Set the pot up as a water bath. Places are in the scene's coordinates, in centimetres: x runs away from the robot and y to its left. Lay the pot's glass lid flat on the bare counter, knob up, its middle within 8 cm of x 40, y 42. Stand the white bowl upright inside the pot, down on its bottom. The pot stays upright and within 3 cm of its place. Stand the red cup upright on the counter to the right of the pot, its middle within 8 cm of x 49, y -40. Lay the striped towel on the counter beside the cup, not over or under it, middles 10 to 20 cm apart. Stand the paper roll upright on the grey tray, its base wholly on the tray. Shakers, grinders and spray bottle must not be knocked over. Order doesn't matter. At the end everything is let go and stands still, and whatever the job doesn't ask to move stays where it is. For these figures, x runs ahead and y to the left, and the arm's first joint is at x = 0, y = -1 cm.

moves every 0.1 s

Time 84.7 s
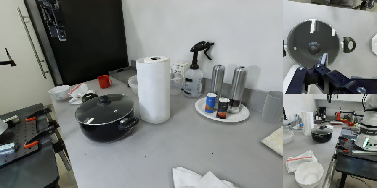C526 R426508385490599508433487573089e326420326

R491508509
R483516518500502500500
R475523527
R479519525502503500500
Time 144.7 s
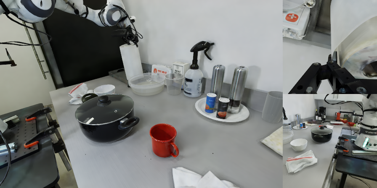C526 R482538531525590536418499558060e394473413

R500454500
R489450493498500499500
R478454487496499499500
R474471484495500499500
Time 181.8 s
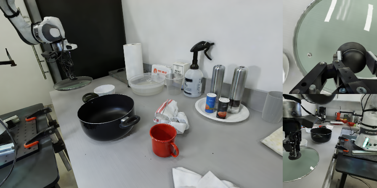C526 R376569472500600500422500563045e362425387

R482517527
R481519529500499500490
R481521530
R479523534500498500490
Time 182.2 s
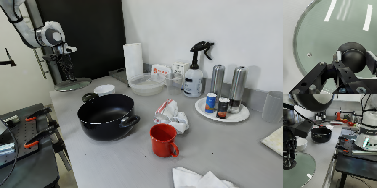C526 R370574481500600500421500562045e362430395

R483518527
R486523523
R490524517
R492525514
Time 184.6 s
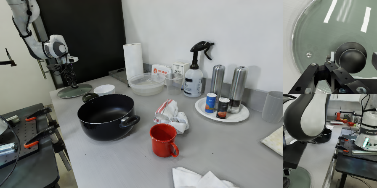C526 R363591491500600500420500561065e362443410

hold
hold
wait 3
R500477500
R500455499
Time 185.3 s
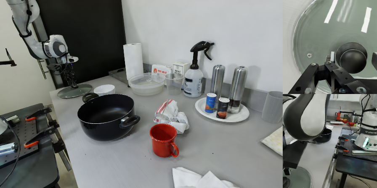C526 R364590491500600499420501561065e362442409

R512451492501501501500
R522454483
R527467476502501503500
R532480470502500504500
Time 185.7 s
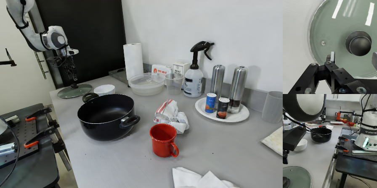C526 R371578489502600500422502562065e363435402

R534488469502500505500
R533492471503500506500
R533492473504500506495
R533492475504500506495
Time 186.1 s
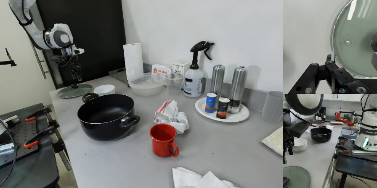C526 R384577479500600499422500563062e367432396

R533491476505500505500
R533491477505500505500
R534491476505500504500
R534491477505500504500
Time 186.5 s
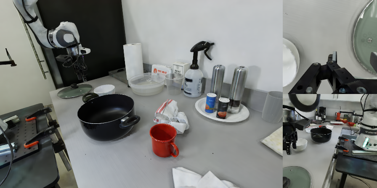C526 R396576471497600500423497564060e372430391

R534490477506500504500
R535490478506500504500
R535490478506500504500
R535491478506500504495
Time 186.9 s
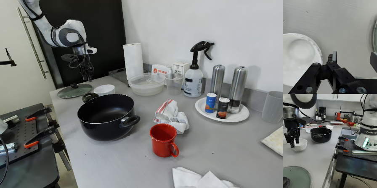C526 R408575464494600502424494565060e376429387

R536491478506500503495
R535491479506500503500
R536491479505500503500
R536491479505500503500
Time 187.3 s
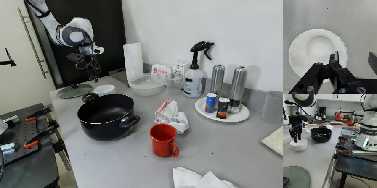C526 R420574456493600505425491566055e379428382

R535491479505500503500
R536491479505500504500
R536490480505500504500
R536490482504500504500
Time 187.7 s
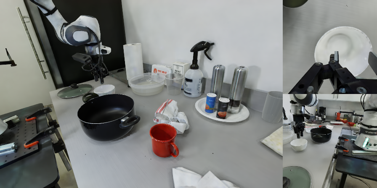C526 R431573448491599507426489567055e383428379

R527491490504499503500
R523492494504499503495
R520493496504499503495
R519494497504500503500
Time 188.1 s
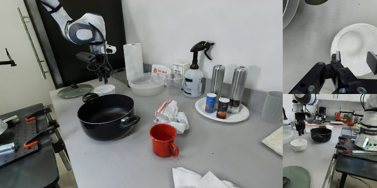C526 R438572443490599508427487567050e385428376

R518495497504500503500
R517496499504500502500
R515496500504499502500
R513497501504499502500
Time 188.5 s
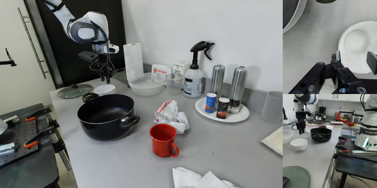C526 R442571441489599508427486567050e386428375

R513498501504499502500
R513498501504499502500
R513498501503499502500
R511499503503500502500
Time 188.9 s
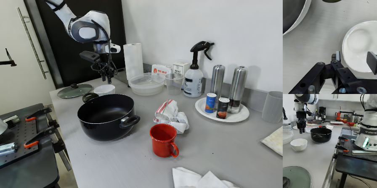C526 R444570439489599509427486567050e386428374

R509499505503500502500
R507500506503499502500
R506500506503499502500
R506500506504499502500
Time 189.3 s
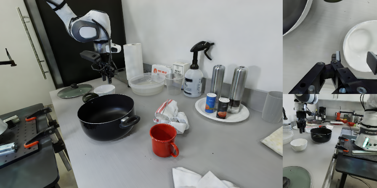C526 R445570439488599509428485567050e387428374

R506501506504499502500
R506501506503499501500
R504502505
R501501504
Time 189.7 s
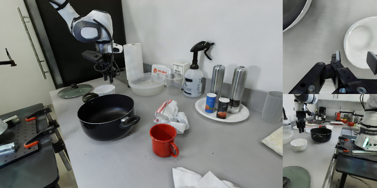C526 R446570440487599511427483566050e388428374

R499501503
R498500502
hold
hold
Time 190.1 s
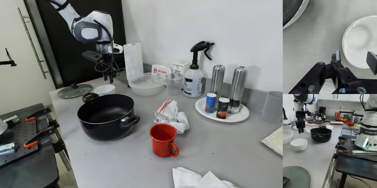C526 R446570441487598512427482566050e388429374

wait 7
R500514497
R501529496
R501530496
R500538498
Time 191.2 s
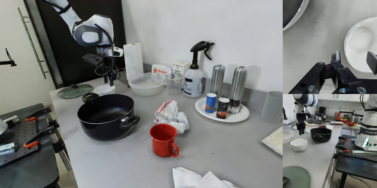C526 R446575440486598511428482567050e391431376

R499541500
R499538502
R499533504
R500525505
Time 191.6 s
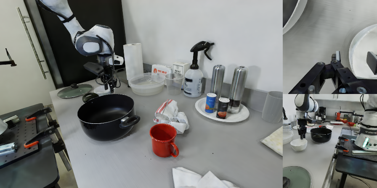C526 R444585439486598511428482567050e395435378

R502519507
R503514507
R503511507
R503508506501499499460
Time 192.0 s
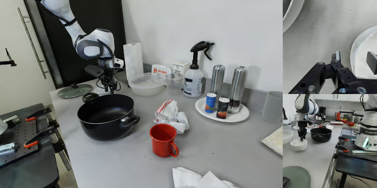C526 R444589439486598511428482567049e397438380

R503506506501499499460
R503505505501499499460
R503504505501499499462
R503504504500499499472
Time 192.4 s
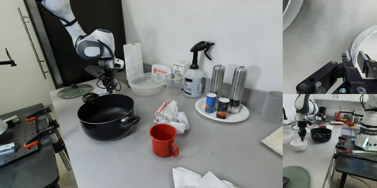C526 R445589440486598512428482567014e397438380

R502504504500500499481
R501504503500500499491
R500504500500500499493
R499505498499500500493
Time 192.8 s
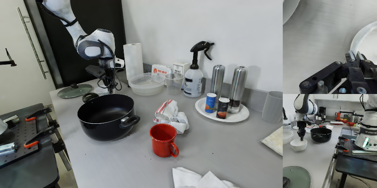C526 R445589441487598512428482567007e397438380

R499505498499500500493
R499505498
R499505498
R499505498
R499505498
R499495498
R499485498
R501463492
R503440487
R507421477499502500493
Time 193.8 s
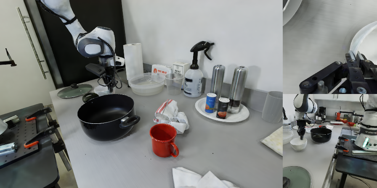C526 R447584441487598512428482567007e395436379

R504429478
R503424471
R496444475
R493461479
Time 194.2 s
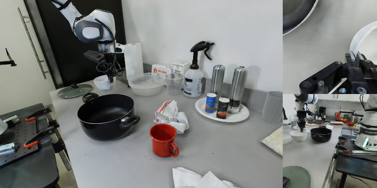C526 R450569437488599512428483567007e388429373

R491474484
R490482488
R492484490
R493483491
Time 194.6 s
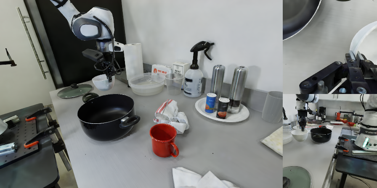C526 R449568435487599511428483568007e386427372

R495482492
R497484495
R498488497
R499494500
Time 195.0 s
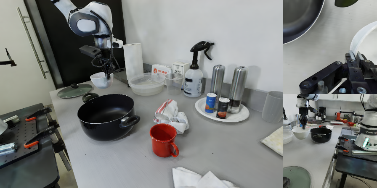C526 R448563433487599512429483568007e384425370

hold
R500503502
R501504502
R502504502
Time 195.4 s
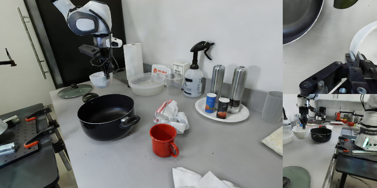C526 R447562433487598512429483568007e383424369

R503504502
R503503502
R503503503
R503503503
R503502503
R504501503
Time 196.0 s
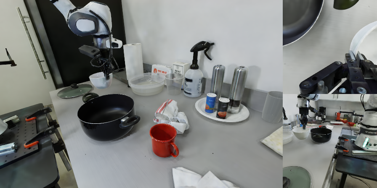C526 R447563433487598511429482568007e383424369

R504501503
R504500503
R502500502
hold
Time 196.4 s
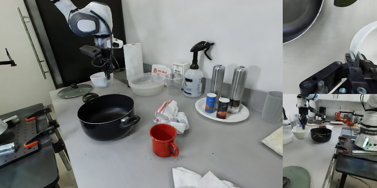C526 R448563433487598512429482568007e384425369

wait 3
R504480489500501500493
R508459479
R511458465500503500493
R511463453500503500493
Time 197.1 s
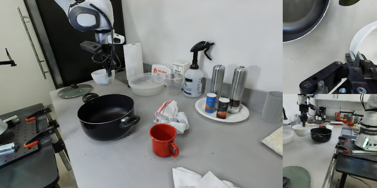C526 R452557430488598513430483569007e382423367

R509474446499503501493
R500486457
R497493458499502502493
R496495457499502502493
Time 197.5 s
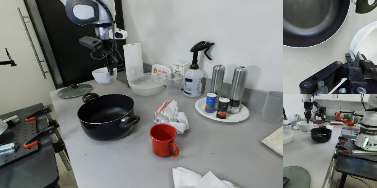C526 R457553418489599513432483572007e379421362

R497495451500503501493
R496494459
R496493457
R495492456500502501493
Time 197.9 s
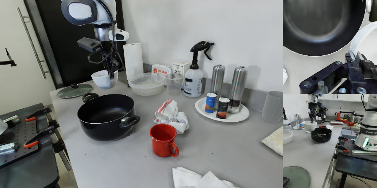C526 R460554406489599513434483573007e378420359

R496492452500503501493
R494493461
R492494459500502501493
R490496457500502501493
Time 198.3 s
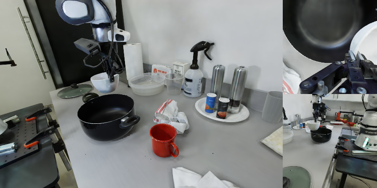C526 R462554394490599513437483576007e378419357

R490498452500502501493
R490497461
R490507465500502501493
R490516469
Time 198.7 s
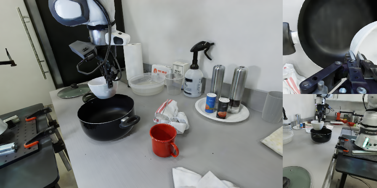C526 R462556383489599513439483577007e378419354

R490525470501502501493
R492536475
R494544481
R496550486
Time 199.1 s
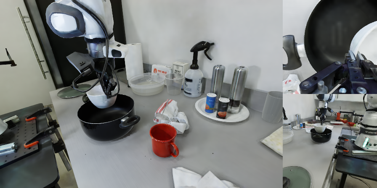C526 R461565377489598515440482578007e382421354

R496539491
R497536494
R498532496
R499529498
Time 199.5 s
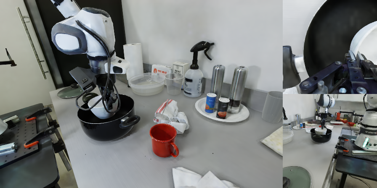C526 R460576375489598514440482578007e390425356

R500526499
R501522499
R501518499
R502512499
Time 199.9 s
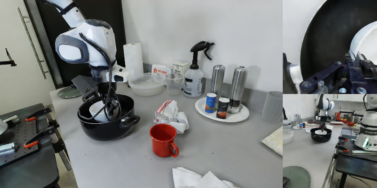C526 R460583375489598514440482578007e395429357

R501510499
R501509499
R500509499
R500510499
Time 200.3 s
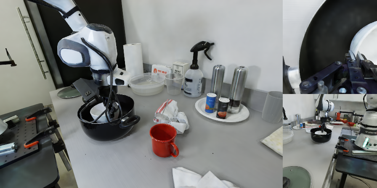C526 R460586375489598514440482578007e397430358

R500510499
R500507499
R500504499500500500523
R500503499500500500523
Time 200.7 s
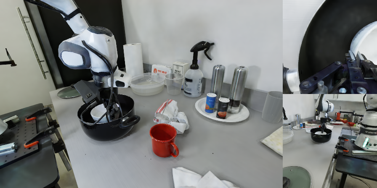C526 R461587375489598514440482578012e398431358

R499503499500500500523
R498503498500500500513
R497504498500499500505
R497504498
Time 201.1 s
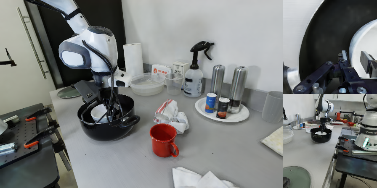C526 R461587375489598514440482578030e398431358

R497504498
R498502498
R498501499
hold
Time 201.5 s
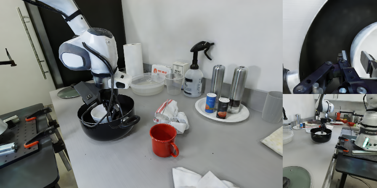C526 R461588375489598514440482578030e399432358

hold
hold
hold
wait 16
R502481498
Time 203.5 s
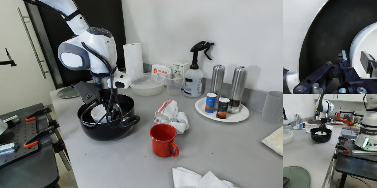C526 R461588375489598514440482578030e398431358

R503463496
R502446495
R499435494
R484436491498501502524
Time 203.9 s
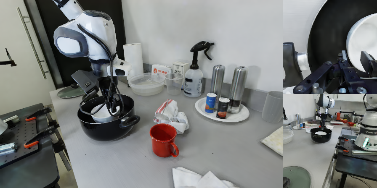C526 R463575374491598516439481577031e390425355

R470442490497501502524
R463459490497501502540
R464475491497501502540
R469486492497501502539
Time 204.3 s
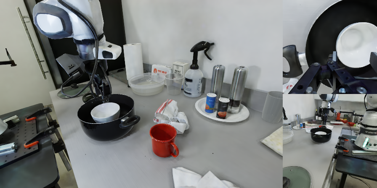C526 R455562373491598517439481577064e376418352

R476493493497501502530
R482495494496500502521
R486495494497500502512
R488495495497501502500
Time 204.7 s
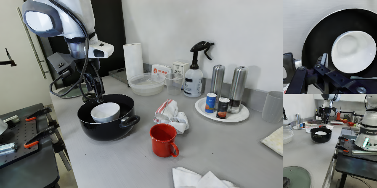C526 R450561372490598516439481577089e371417351

R489495495497501502500
R489495495497501501500
R491495495497501501500
R494496496497501501500
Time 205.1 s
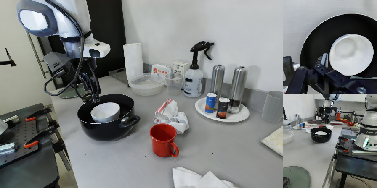C526 R447560371490598516439481577089e368416350

R497497496497501501500
R499498496497501502500
R500498496497501502500
R500499497497500502500
